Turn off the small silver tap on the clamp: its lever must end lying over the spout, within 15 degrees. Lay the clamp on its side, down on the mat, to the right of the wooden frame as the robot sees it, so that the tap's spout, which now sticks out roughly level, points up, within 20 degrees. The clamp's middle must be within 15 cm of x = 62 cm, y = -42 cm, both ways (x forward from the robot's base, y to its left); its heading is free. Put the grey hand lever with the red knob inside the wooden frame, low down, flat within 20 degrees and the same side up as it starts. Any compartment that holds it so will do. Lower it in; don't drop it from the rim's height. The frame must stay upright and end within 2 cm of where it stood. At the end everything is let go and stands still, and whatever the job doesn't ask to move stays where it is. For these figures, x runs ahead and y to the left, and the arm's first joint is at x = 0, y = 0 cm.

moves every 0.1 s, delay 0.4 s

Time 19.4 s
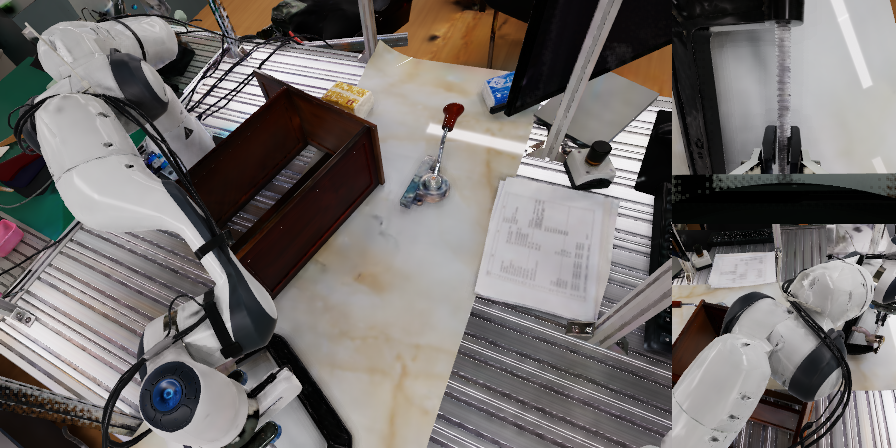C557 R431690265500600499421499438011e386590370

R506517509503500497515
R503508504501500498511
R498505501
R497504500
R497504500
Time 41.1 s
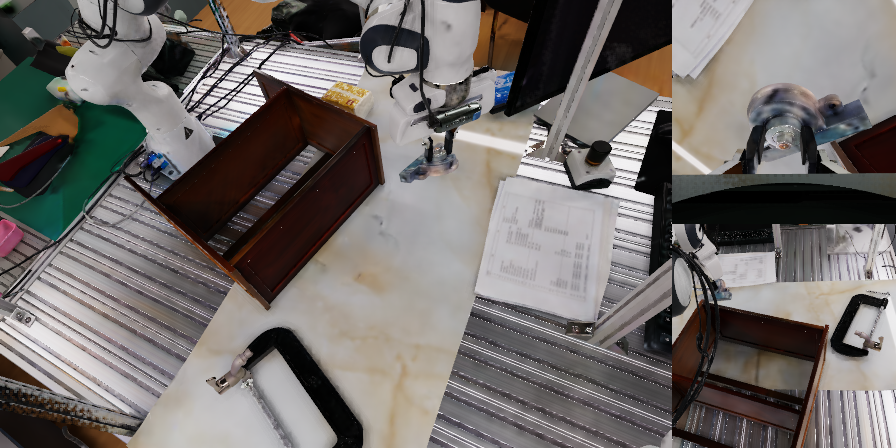C557 R521662390498600497406497466034e414560421

R448454500503502497490
R446461501503502496490
R443464501502502496490
R454470503502501496490
R452472502502501495490
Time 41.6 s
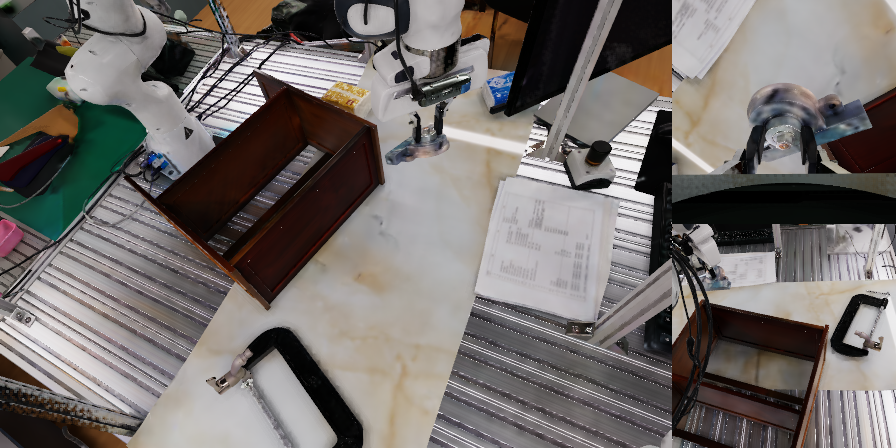C557 R514645387499600496405498469034e406551424

R450474502502501495490
R445475500502501494490
R454477501502501494490
R452478501501501494490
R449479501501501494490
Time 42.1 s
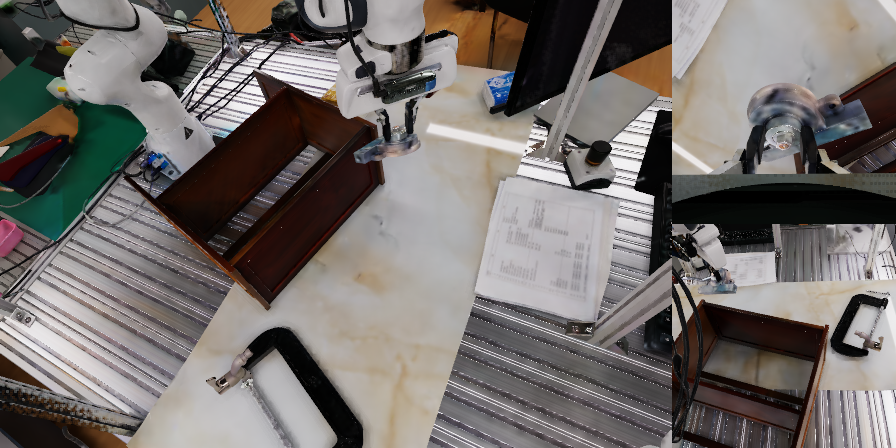C557 R500639384499600496404498472034e395542427

R445481501501501494490
R453482502501501494490
R451482502501501494490
R449482502501501494490
R442484502501501495490
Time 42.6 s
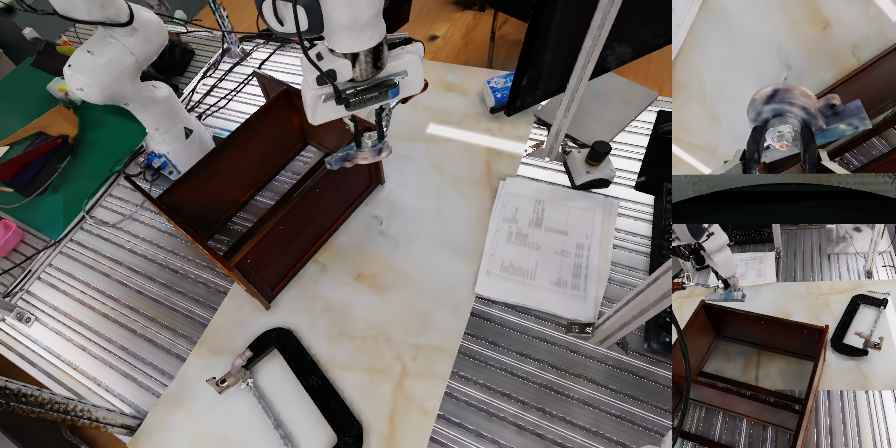C557 R487638381499600496403498474034e385537430

R448486505501500496490
R444487506501500496490
R441489506501500496490
R436490505502501496490
R444492507502500497490
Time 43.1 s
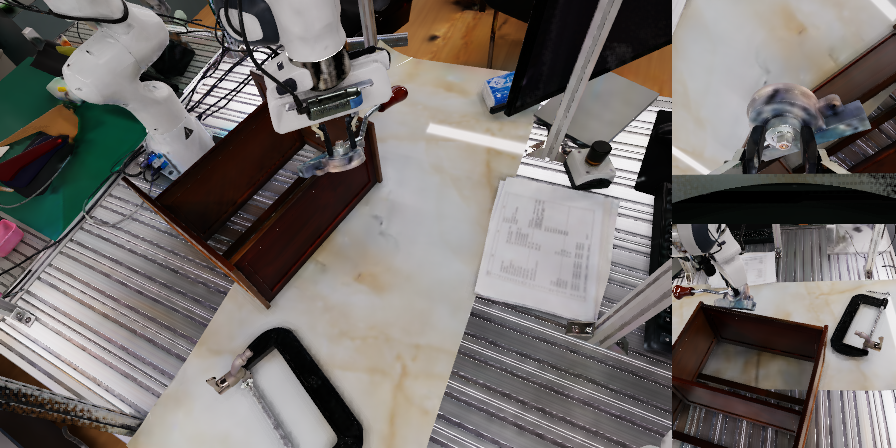C557 R474636376502600495403501477034e375534433

R442493507502501497490
R440493507501501497490
R436494505501501497490
R444495506501500497490
R442495506
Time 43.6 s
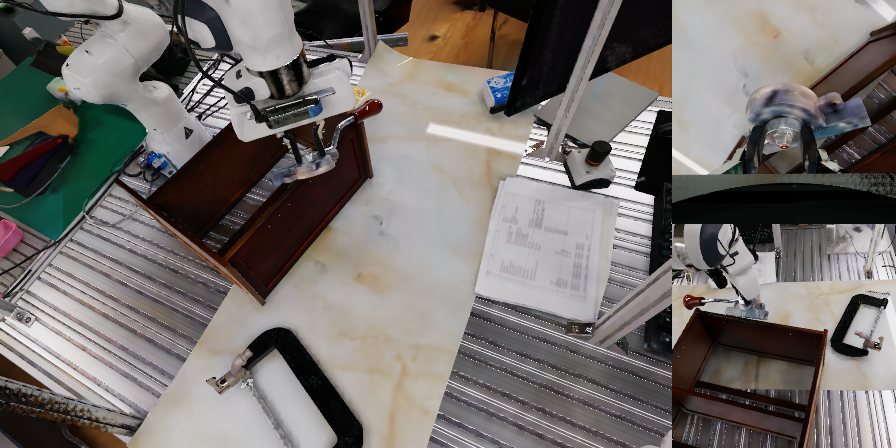C557 R460634372504600494402503480034e365531438

R445496506500500497490
R446496506
R450496507
R458497510
R461499512
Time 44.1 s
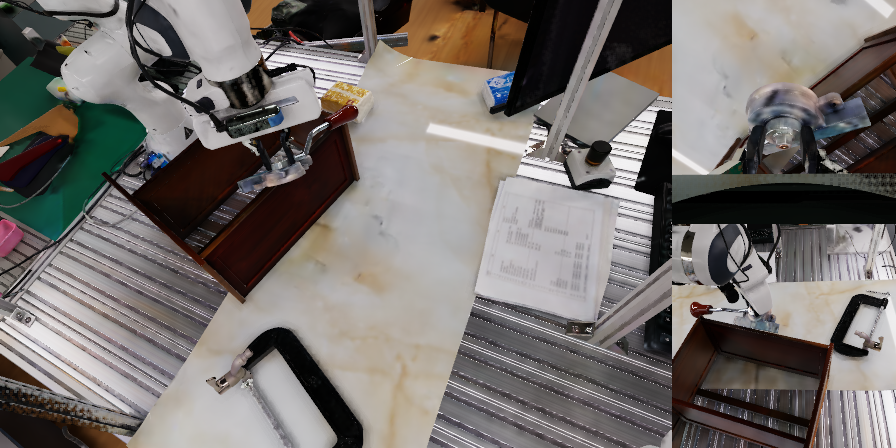C557 R446633369506600494402504482034e356531442

R462501513500498500490
R462502512
R462503512
R462503512
R462504513501498502490
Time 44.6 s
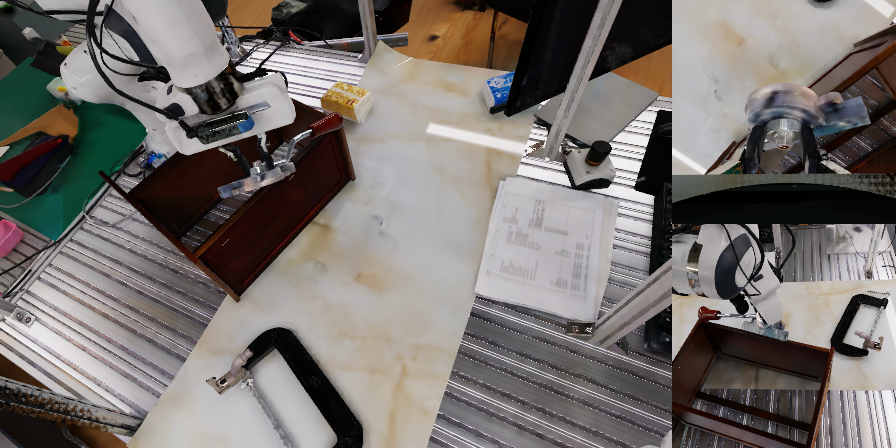C557 R438632367509599493401507484035e350531446

R462504514
R463505514501498502490
R465505515501498502490
R467506516501497502490
R469506516501497503490
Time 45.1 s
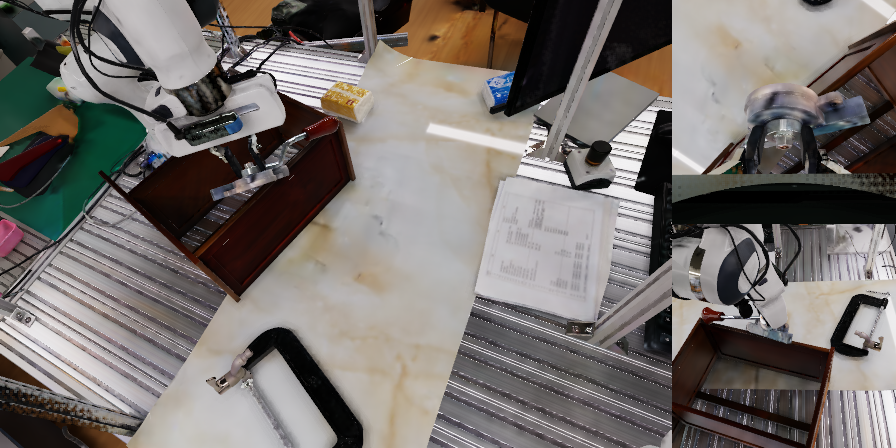C557 R435631366510599492401509485035e347531447

R470507516501497503490
R471507516502497503490
R471507516502497503490
R471507516502497503490
R471507516502497503490
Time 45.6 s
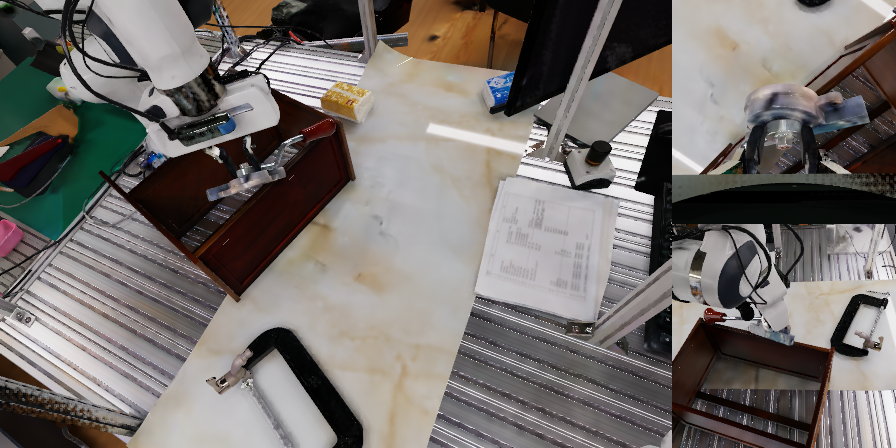C557 R433630365510599492401509486035e346531448

R474504512502497503490
R478501508502497503490
R484497501502497503490
R490492495502497503490
R499489488502497503490
R510487482502497503490
R523488477501497502490
R534488474501497502490
R529489481501497501490
R534492485502497501490
R538494488503497501490
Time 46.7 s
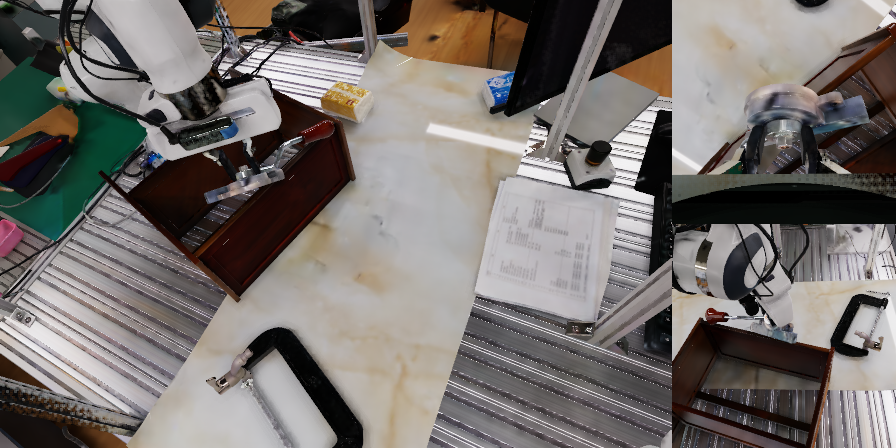C557 R434630363507600494401506485035e350531445

R533492493503497500490
R537498496503497500490
R540503499503498499490
R532501503503499499490
R532506507503500498490
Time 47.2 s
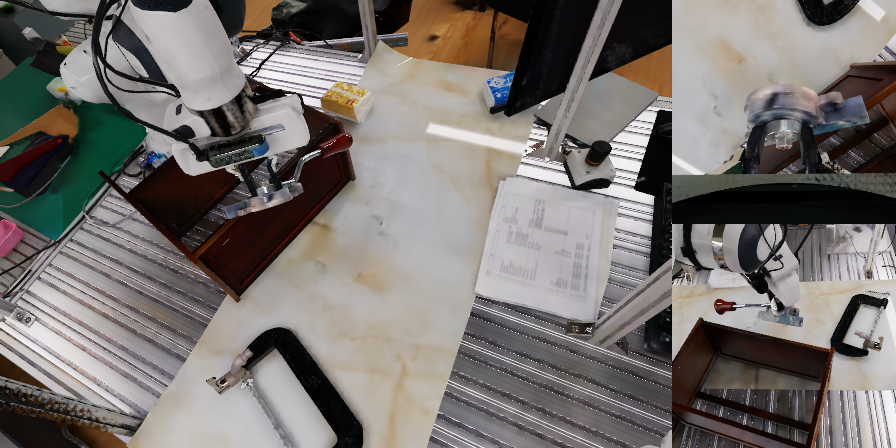C557 R444631354502600495402502482035e362531436

R533510509503500498490
R528507510503501497490
R531511511502501497490
R534514511502502497490
R530510510502502497490
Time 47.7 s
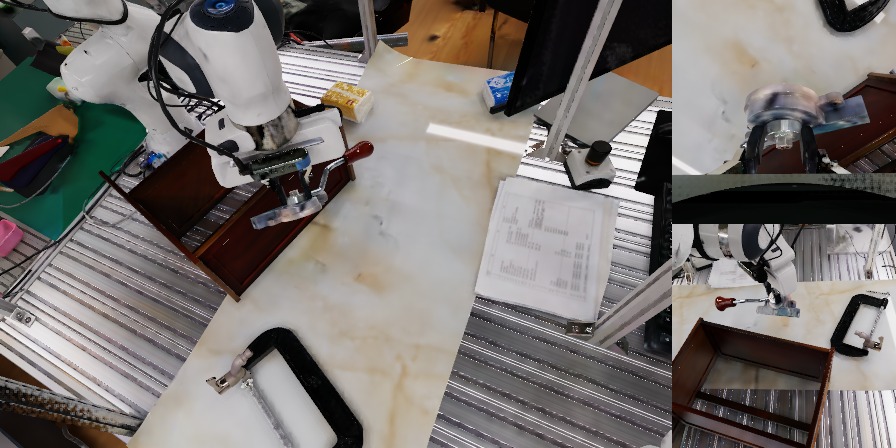C557 R456638352499600497402498478035e374534428

R532512511502502497490
R534513511502502497490
R530509510502502496490
R529508510502502496490
R527506509502502496490
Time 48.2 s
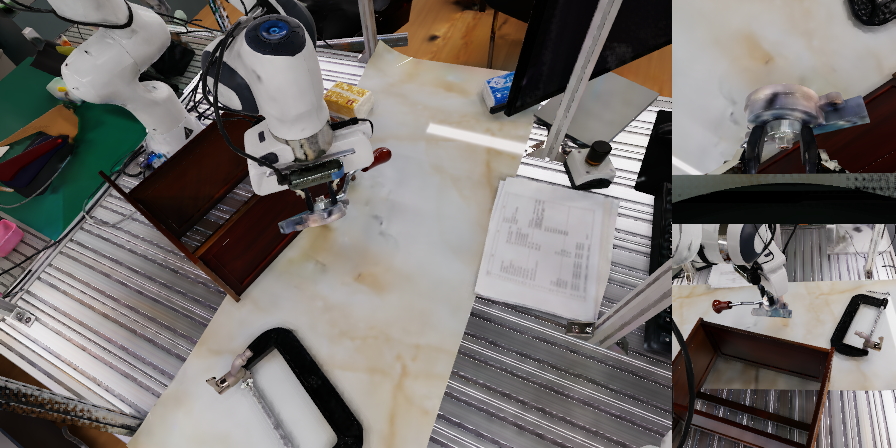C557 R465648355496600499403496477035e383538424

R524502508502502497490
R522499508502502496490
R517494507502502496490
R514492506502503496490
R512490506502503496490
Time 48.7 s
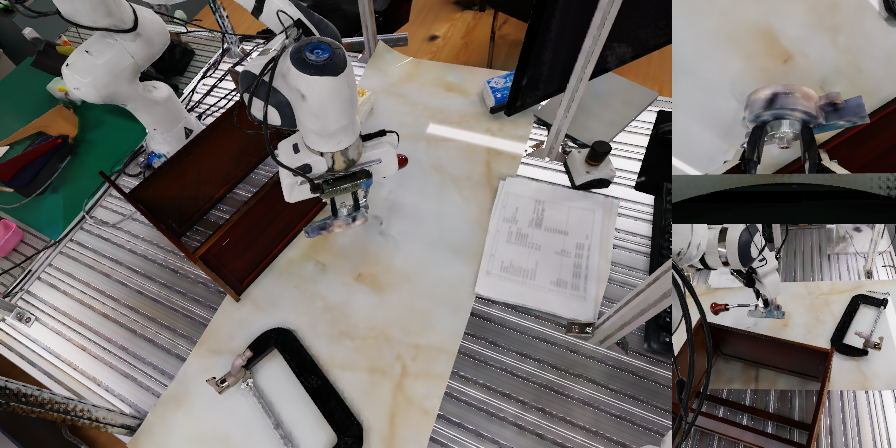C557 R474658357495600499403495476035e391543420

R512489507502503496490
R512490508502503496490
R512490508502503496490
R512491508502502496490
R511489508502502496490
